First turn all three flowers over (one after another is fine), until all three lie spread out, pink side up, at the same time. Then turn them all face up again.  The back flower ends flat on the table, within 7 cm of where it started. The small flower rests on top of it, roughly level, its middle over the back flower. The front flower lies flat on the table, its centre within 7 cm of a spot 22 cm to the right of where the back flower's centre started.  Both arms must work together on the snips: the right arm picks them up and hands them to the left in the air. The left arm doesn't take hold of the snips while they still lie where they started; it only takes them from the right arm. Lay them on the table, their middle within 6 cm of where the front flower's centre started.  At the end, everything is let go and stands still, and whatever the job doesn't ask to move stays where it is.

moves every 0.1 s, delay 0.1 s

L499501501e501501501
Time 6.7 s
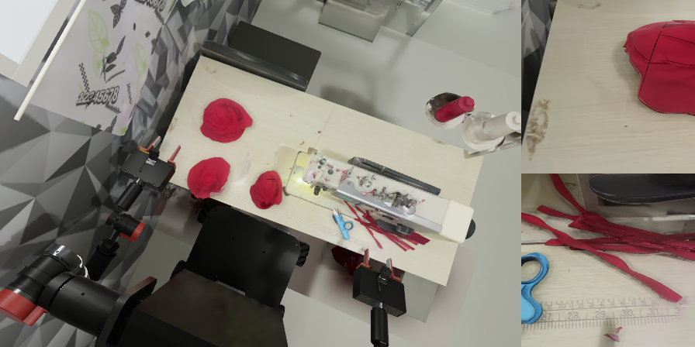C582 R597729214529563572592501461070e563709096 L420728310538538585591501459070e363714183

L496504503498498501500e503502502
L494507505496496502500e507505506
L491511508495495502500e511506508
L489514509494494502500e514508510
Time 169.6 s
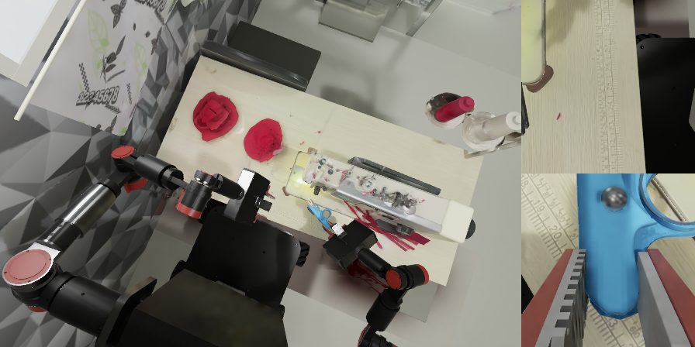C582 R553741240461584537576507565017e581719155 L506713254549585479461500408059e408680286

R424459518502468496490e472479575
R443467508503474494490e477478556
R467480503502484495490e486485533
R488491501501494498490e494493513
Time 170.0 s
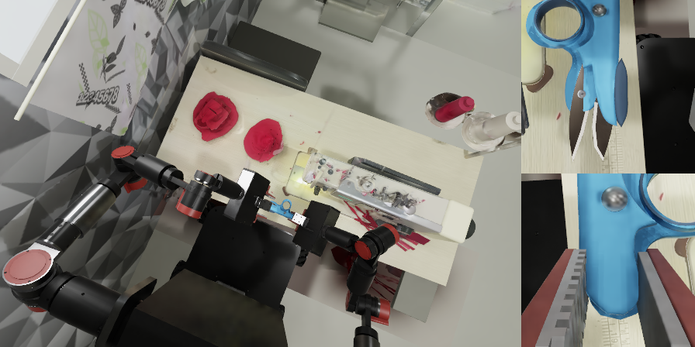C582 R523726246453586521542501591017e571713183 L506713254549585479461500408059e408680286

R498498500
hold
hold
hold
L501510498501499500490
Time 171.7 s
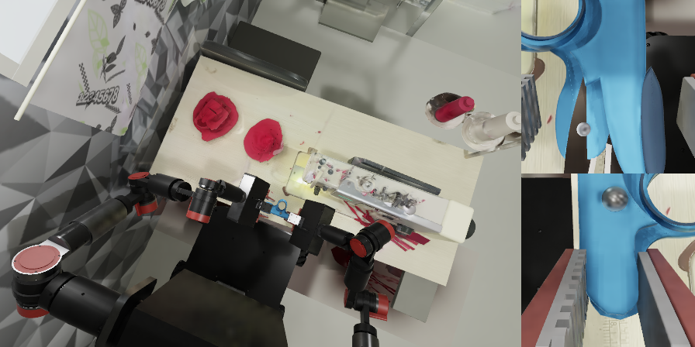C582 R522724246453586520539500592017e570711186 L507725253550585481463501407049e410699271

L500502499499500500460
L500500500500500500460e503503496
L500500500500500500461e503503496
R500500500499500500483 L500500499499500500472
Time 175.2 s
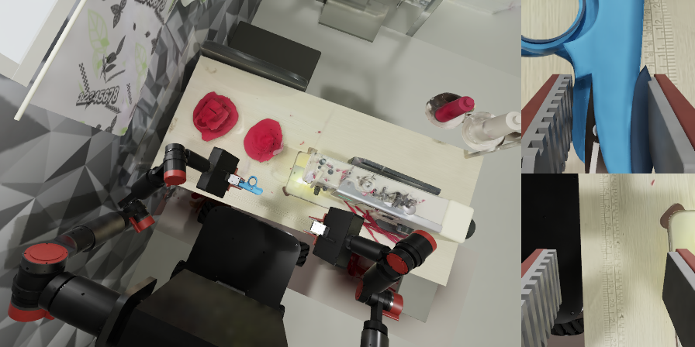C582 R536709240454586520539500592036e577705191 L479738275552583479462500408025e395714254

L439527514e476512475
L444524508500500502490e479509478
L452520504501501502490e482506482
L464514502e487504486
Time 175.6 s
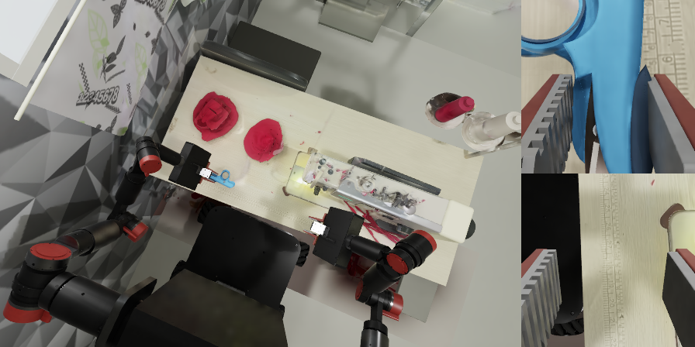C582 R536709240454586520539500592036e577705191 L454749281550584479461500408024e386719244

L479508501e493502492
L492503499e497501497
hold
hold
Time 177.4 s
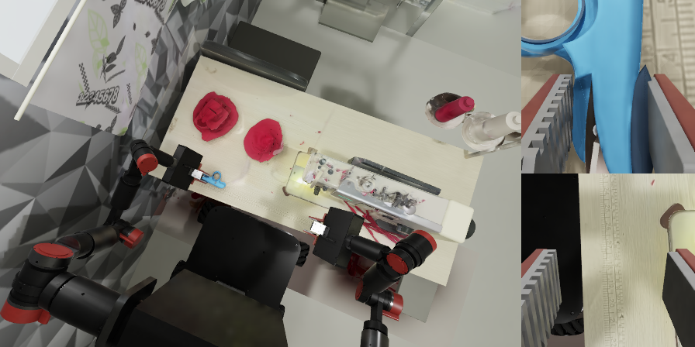C582 R536709240454586520539500592036e577705191 L446760281549584479461500408024e381721238

hold
hold
hold
L499500500500500500523
L499501500500500500523
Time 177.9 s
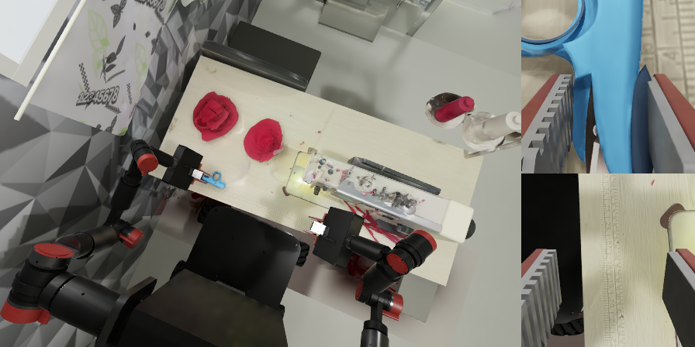C582 R536709240454586520539500592036e577705191 L446760281549584479461500408027e381721238

L500484500500500500517
L499468500500500500505
L495463503
L491464505
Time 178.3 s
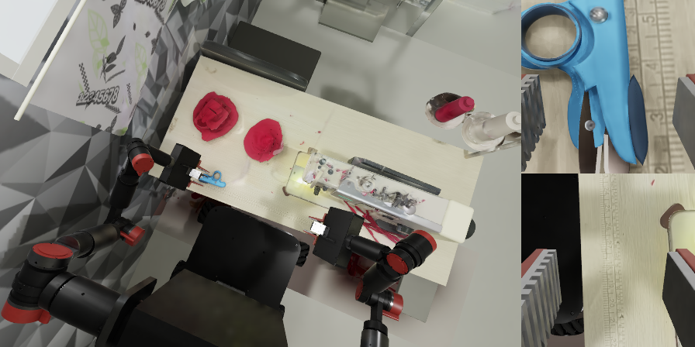C582 R536709240454586520539500592036e577705191 L445752281549585479461500408046e382720241

L491465505
L490464505
L494480503
L499496501
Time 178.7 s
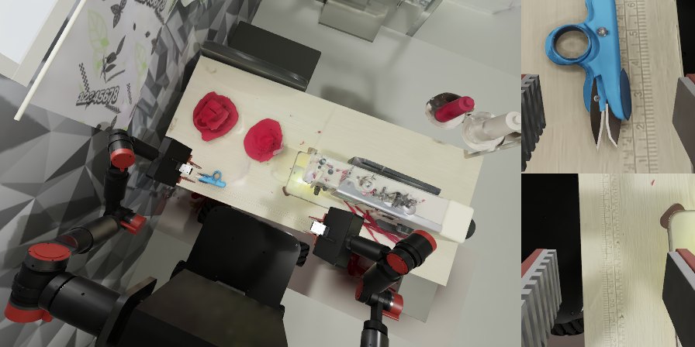C582 R536709240454586520539500592036e577705191 L442738283549585479461500408046e384717248

hold
hold
hold
hold
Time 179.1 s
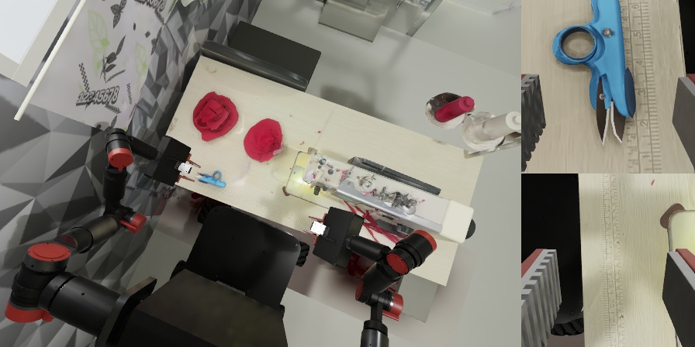C582 R536709240454586520539500592036e577705191 L441737284549585480461501408046e384717248

hold
hold
hold
hold
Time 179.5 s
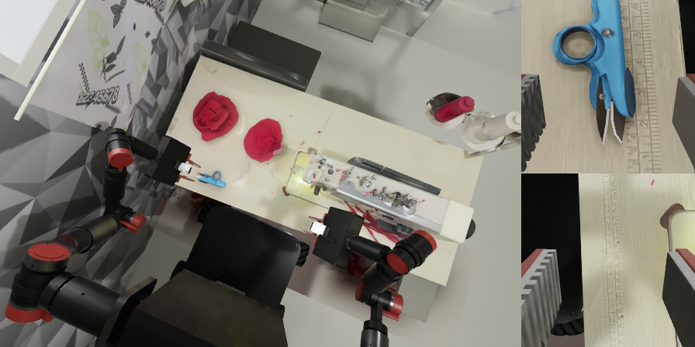C582 R536709240454586520539500592036e577705191 L441737284549585480461501408046e384717248

hold
hold
hold
hold
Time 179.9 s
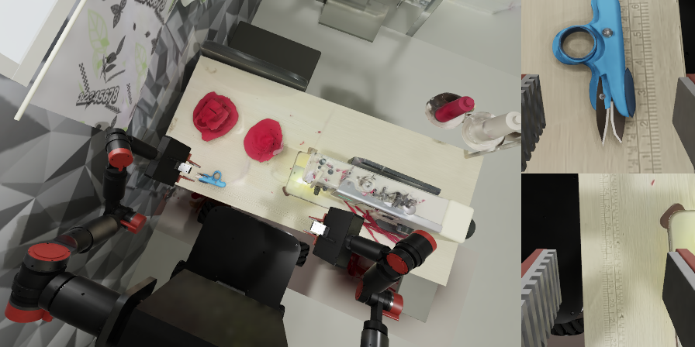C582 R536709240454586520539500592036e577705191 L441737283549585480461501408046e384717248

done
